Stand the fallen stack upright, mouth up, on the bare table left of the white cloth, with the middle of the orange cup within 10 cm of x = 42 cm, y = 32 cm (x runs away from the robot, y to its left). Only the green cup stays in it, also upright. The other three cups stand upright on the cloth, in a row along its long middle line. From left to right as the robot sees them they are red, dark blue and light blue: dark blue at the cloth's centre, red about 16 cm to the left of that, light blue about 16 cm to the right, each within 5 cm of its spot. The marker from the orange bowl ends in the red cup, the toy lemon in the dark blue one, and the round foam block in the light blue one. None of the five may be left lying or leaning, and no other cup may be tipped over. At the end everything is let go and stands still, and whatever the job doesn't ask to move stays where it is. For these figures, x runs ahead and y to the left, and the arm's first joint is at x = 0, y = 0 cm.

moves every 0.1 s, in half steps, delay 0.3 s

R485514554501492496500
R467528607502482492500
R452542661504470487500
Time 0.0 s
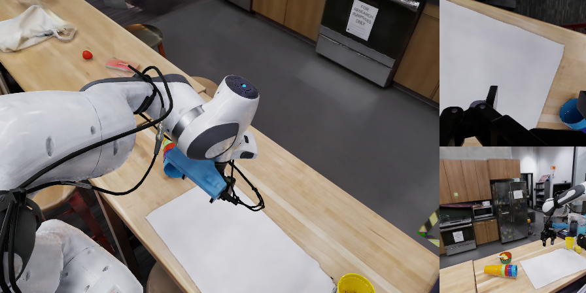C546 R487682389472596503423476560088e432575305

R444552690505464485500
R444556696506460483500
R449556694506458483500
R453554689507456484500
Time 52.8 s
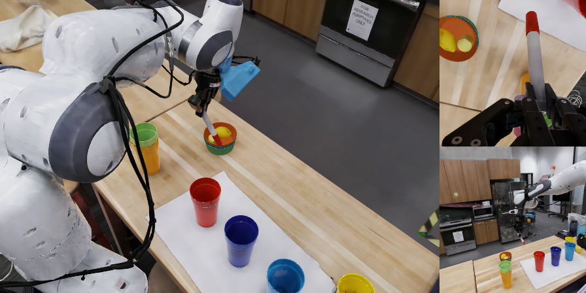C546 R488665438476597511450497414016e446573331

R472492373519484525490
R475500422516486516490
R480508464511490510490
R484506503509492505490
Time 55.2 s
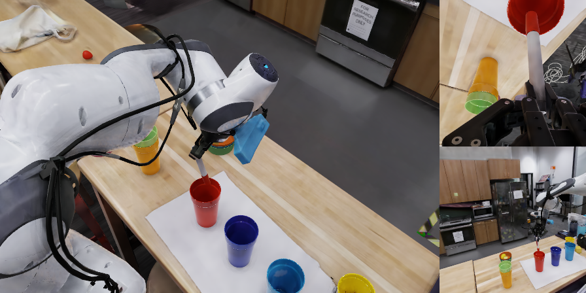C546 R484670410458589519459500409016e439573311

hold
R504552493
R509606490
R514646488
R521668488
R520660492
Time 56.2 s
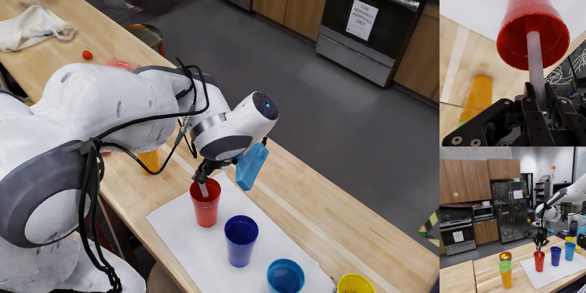C546 R486695407456588519458498409016e445572321

R510558503502500494490
R508540502502500494490
R506528502502500494490
R506520500502500494518
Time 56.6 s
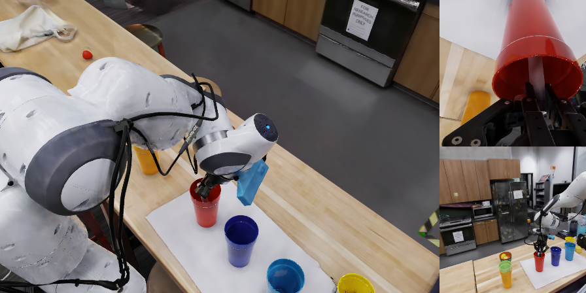C546 R487706407455588518458498409016e450573329

R506518500502500494518
R506516500502500494518
R506518500500500494510
R504468499
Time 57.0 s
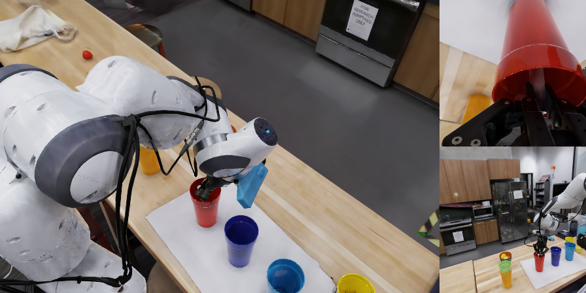C546 R486708407455587519459498409024e451573331

R502418501
R505388512500498494522
R502370520498498493522
R506388559494492485520
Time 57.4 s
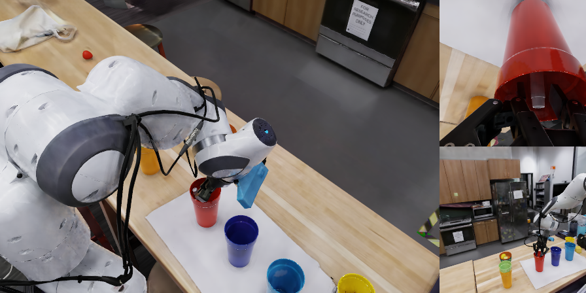C546 R487707408457588519459500409034e450573329

R509412594492486479510
R514450637490478467500
R521482667488474460500
R532522679490472453500
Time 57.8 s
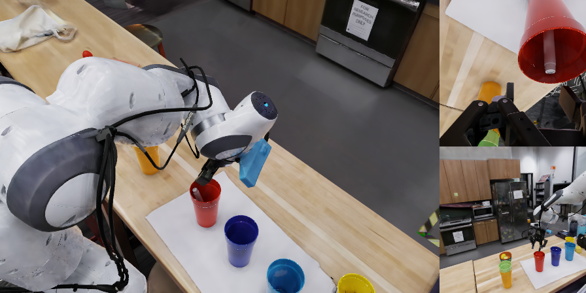C546 R489690416463591521462506408057e447573325

R538552681491470451500
R542574674495468450500
R544582668500468449500
R543586664503470453500
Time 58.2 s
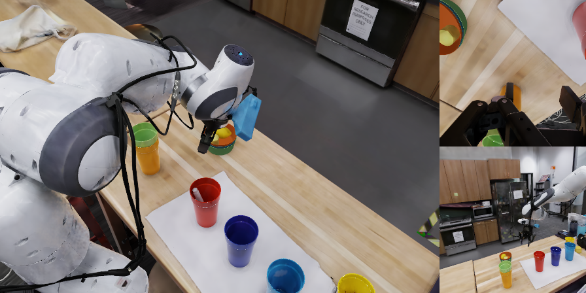C546 R491688441481597516480512403057e449574337

R542588661507470454500
R540590656509472461500
R537594651510474463500
R535592631509482473500
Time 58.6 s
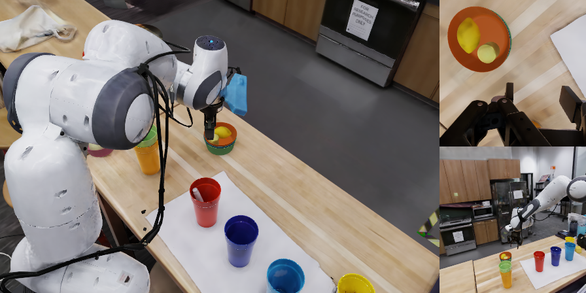C546 R495700464503599517502517401057e453581357

R533586612507488479500
R528556568504498489500
R524528531500504494500
R519506513499506497500
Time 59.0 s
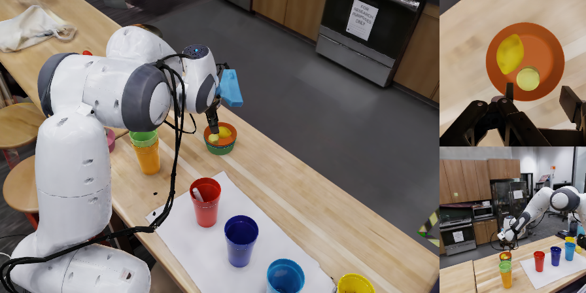C546 R497713483515596523518520404057e455590372

R515494505499506497500
R511492504
R508496501
R509498499
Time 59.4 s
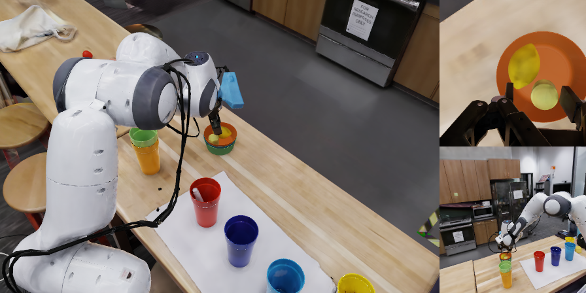C546 R499717486516596524519521404057e456595378

R507498498
R507498498
R505500497
R505502497
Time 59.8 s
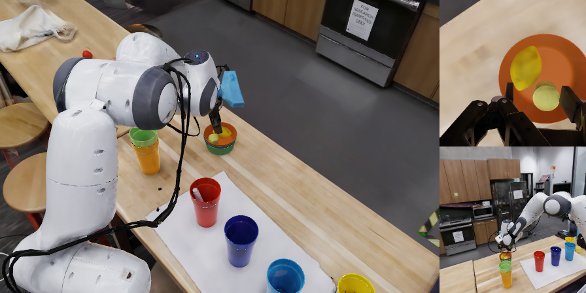C546 R500717487517596524519521404057e456595378

R503502497
hold
hold
hold
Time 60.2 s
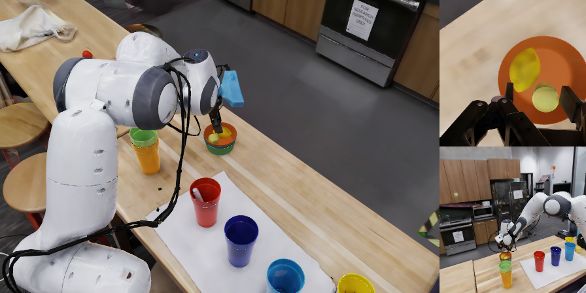C546 R500717487518596523517520404057e456595378

hold
hold
hold
hold
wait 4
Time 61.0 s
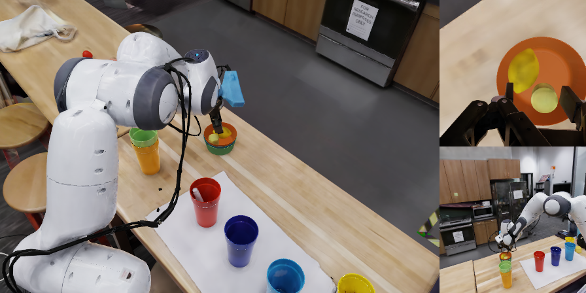C546 R500717486518596523517520403057e457596378

R508534513
R517566525
R519574527
R518566529
R513544525
R508524521507498498500
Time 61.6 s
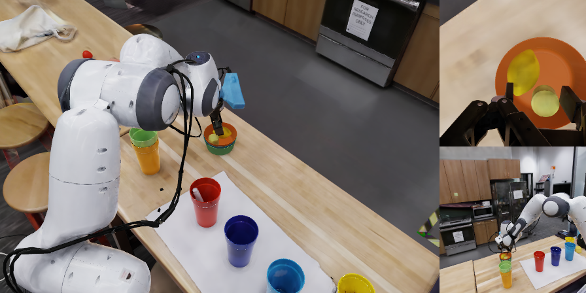C546 R501721487517596521517518403057e457598380

R506514519507498498500
R506516515507498498500
R507520511507498498500
R507524511507498498500
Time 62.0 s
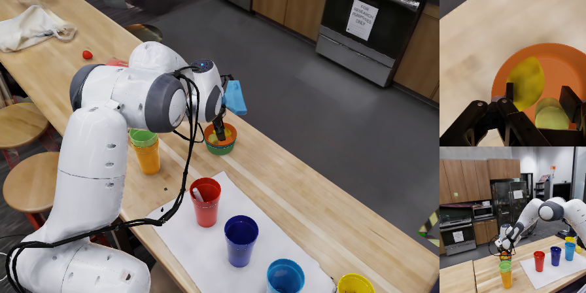C546 R503728489517596520517517403057e459603384

R506520508506498500500
R503512509506498500500
R503504509507498498500
R503500511505498497500
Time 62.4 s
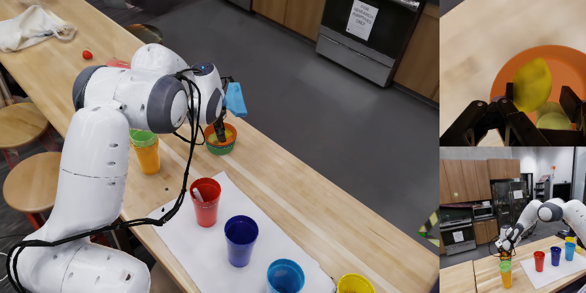C546 R503731489517596520516518403057e460605385

R503498509505498497500
R501500509505498497500
R502502507505498497460
R501504503503498499460
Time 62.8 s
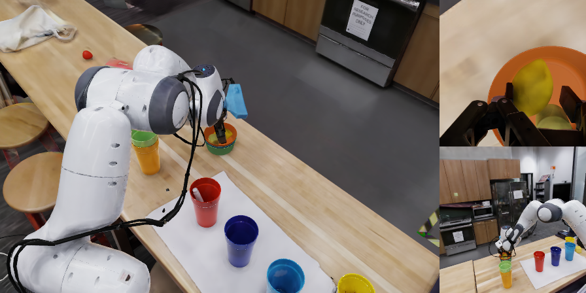C546 R504732489517596521516518403057e460605386

R500502500503498499460
R501500498500500500460
R501500496500500500463
R499500496498500499463
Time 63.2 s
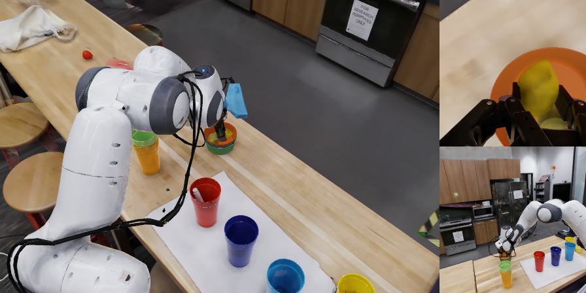C546 R504732491517596523517520404038e461606386

R499500496498500499463
R499500496
R499500496
R499500496
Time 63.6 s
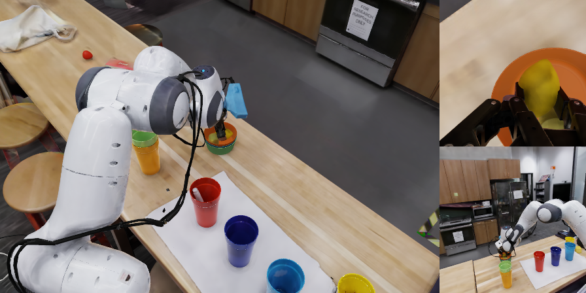C546 R504732491517596523517521404037e460606386

R499500496
R499500496
R499500496
R499500496
R499500496
R499500496
R492456485
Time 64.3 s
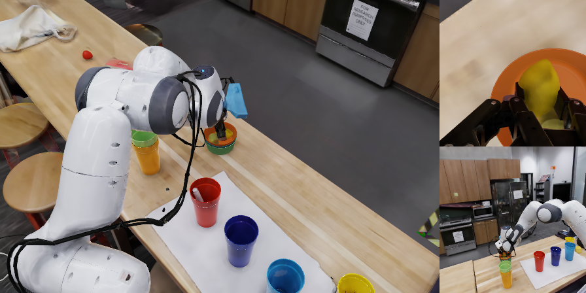C546 R504732491518596523517520404037e460605385

R484410472
R484376453497504501490
R486354434497508503490
R497352392494516506490
R506358359491522508490
R509380330491528510490
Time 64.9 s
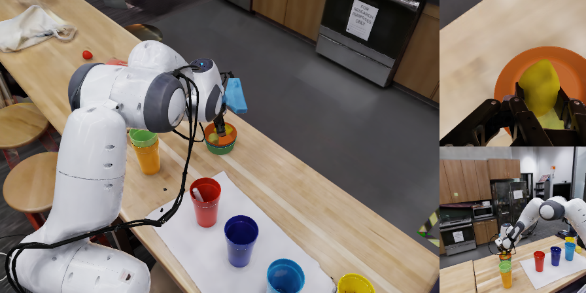C546 R503720488518596523516520403037e458598379

R510398316492532512490
R507418311494534513490
R504430312494536513490
R503438316494536513490
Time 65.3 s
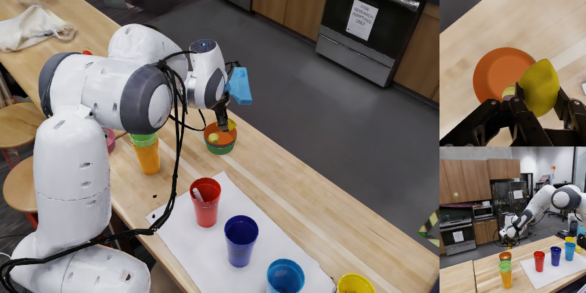C546 R507702468517597516505515401037e455585363

R502442320496536513490
R503446322496536513490
R505448323498536514490
R507452323498536514490
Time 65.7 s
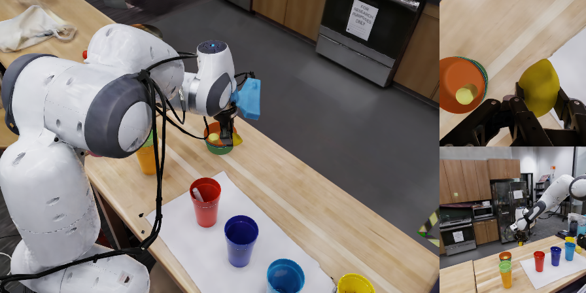C546 R510694442514599508488509401037e452576344

R506456325498534512490
R508460326499532510490
R508464326499530510490
R512470329500528506490
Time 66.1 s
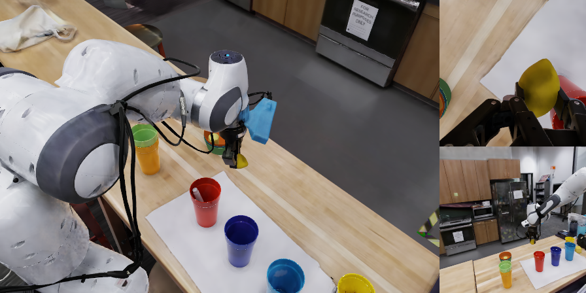C546 R513690415507600502470503405037e447573326

R513472332501524504490
R510480352503518503490
R510486373504512501490
R506502418504506499490
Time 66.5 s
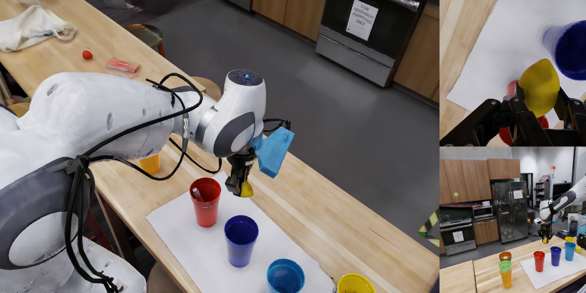C546 R515687389500600498456499410037e441573311

R503514453
R502518488
R507520511502496494490
R516510516502496492490
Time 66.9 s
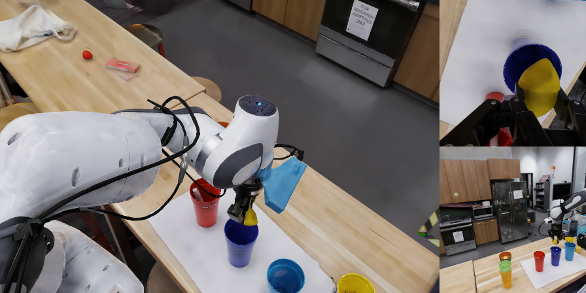C546 R515689373497600499451498413037e435575302

R518504516502496492490
R518498514502496492490
R519494513502498492490
R519492513502498492490
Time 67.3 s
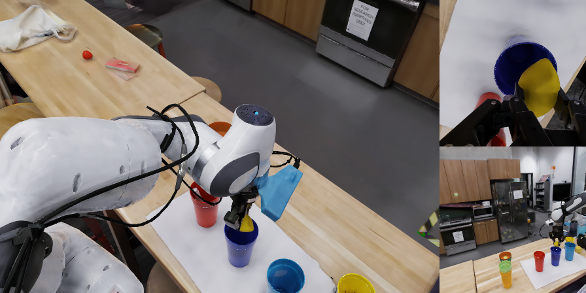C546 R514692373497600499451497413037e435575302

R520492511502498492490
R516492507502498494490
R513494504
R510496501
